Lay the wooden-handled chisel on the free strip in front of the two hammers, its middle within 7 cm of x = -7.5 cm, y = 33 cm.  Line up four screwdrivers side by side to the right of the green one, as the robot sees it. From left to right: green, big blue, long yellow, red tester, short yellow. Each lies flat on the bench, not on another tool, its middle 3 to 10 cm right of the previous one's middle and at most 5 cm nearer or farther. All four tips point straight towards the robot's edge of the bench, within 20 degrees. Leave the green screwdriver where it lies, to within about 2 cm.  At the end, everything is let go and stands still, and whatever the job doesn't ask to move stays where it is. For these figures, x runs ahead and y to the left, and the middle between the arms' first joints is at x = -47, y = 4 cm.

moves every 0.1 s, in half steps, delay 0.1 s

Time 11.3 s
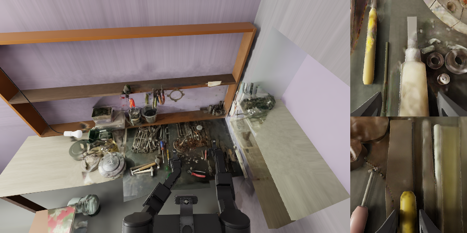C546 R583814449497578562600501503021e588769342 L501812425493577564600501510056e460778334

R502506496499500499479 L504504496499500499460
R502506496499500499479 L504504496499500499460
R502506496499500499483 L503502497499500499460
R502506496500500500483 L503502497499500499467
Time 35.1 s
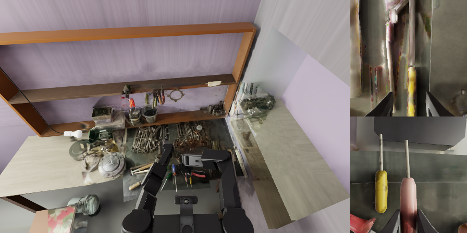C546 R522803386503593463400500490017e571711375 L486808446495592539599500512033e457754358

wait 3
R501516501 L501512504
R503532500 L502524511
R504540499 L504530510
R506536498 L504524507
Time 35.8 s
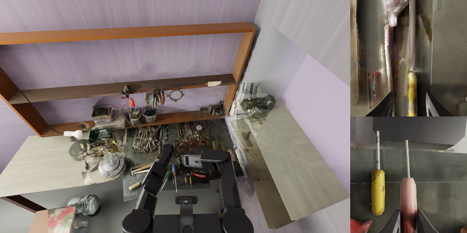C546 R522807386503593463400499491017e570713375 L485811447496592540599500511033e458753358

R504526502 L503518503
R507520502 L500516500
R506520500e504520496 L501512501
R507514499e507518496 L503504500
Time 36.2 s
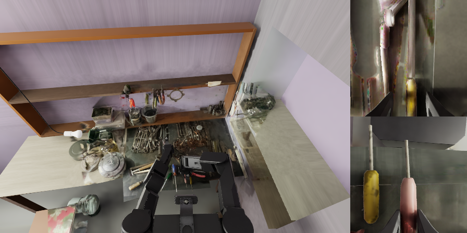C546 R522811387503593463400500490017e569717375 L485814448495592539599500512033e461751360

R500512494 L504498502499500501486
R503506500 L504498502499500501486e504488507
R504504504 L504504504499500501492
R501504501 L501506507
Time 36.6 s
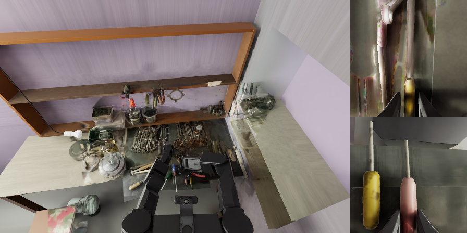C546 R522813386504593463400500491017e569719374 L486815448496592538599499512018e462749361

L501510501
L500510497
L500506497
R500500500501500501515 L500504497499500499482
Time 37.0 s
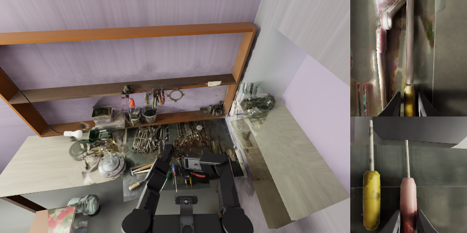C546 R522814386504593463400500491017e569720374 L486816449494592539599501512018e463747363

R500500500501500501515 L500504497499500499482
R501500499500500500513 L500504497499500499489
R503500497 L499502499500500500489
R503500497 L499504499500500500489
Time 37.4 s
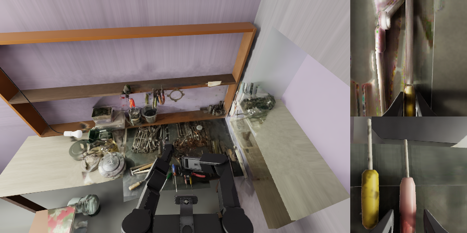C546 R522814386503593463400500491030e569720374 L486816449495592538599500512012e463746363

hold
hold
hold
hold
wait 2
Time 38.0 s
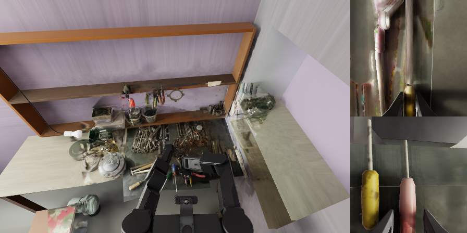C546 R522814386503593463400500491030e569719374 L486816449495592538599500512012e463747363

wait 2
R501472501 L497472500
R500444500 L499444499
R505422506501498501540 L501422499507512499490
R519412521504500504540 L496416493508522501490
